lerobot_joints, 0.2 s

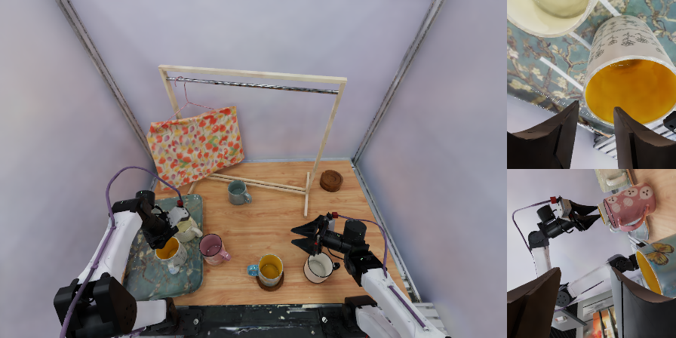R joints 4 53 21 9 -53 88, 223 -131 200, 48 84 -24, -38 -4 -93, 51. L joints 11 82 68 -70 7 64, 236 361 143, 12 -11 -99, -80 -60 -3, 36. Camera -55 1 873, 66 1 -75, -1 -100 -3
{"right_j1.pos": 4.2, "right_j2.pos": 53.4, "right_j3.pos": 20.9, "right_j4.pos": 9.0, "right_j5.pos": -53.3, "right_j6.pos": 88.2, "right_grip.pos": 57, "left_j1.pos": 10.9, "left_j2.pos": 81.7, "left_j3.pos": 67.6, "left_j4.pos": -70.0, "left_j5.pos": 6.8, "left_j6.pos": 63.8, "left_grip.pos": 40}

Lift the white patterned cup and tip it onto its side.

{"right_j1.pos": 3.9, "right_j2.pos": 53.4, "right_j3.pos": 21.3, "right_j4.pos": 8.5, "right_j5.pos": -53.4, "right_j6.pos": 88.0, "right_grip.pos": 58, "left_j1.pos": 10.6, "left_j2.pos": 81.9, "left_j3.pos": 65.1, "left_j4.pos": -65.2, "left_j5.pos": 6.7, "left_j6.pos": 63.6, "left_grip.pos": 40}
